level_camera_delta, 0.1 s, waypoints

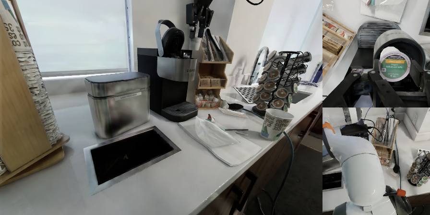R 139 -49 591, -3 100 6, -77 2 -64, 50. Camera 329, 2 42 91, 100 -4 0

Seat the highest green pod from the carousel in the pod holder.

R467510507498497501461
